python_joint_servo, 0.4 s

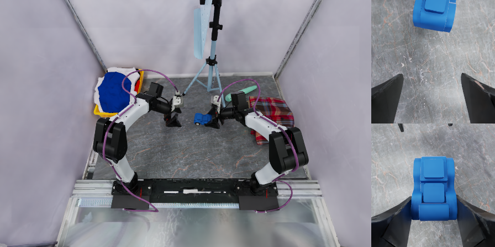R joints 16 90 55 -9 -57 -39, 318 -74 145, 14 91 -38, 99 -15 -1, 58. L joints -19 101 76 -39 52 55, 328 67 146, -1 -83 -55, -100 -2 5, 83. Camera -168 1 957, 49 4 -87, 1 -100 -4
right.servo_j([0.282, 1.576, 0.959, -0.154, -0.990, -0.674])
right.gripper.move(0.058)
left.servo_j([-0.335, 1.760, 1.326, -0.679, 0.904, 0.965])
left.gripper.move(0.083)

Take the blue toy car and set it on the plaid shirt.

right.servo_j([0.064, 1.443, 0.870, -0.265, -1.029, -0.750])
right.gripper.move(0.018)
left.servo_j([-0.251, 1.702, 1.430, -0.945, 0.912, 0.995])
left.gripper.move(0.084)
